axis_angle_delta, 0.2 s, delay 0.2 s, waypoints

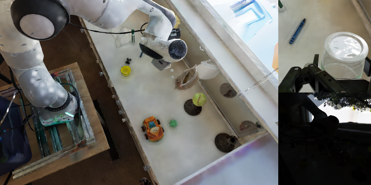R 594 10 94, 21 52 -83, 94 -34 2, 74. Camera 236 -462 877, 17 37 -91, 91 -42 0

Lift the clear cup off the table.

position: -2.2 -2.2 0.3; rotation: -0.91 0.40 -0.06 14.1; gripper: 7.3
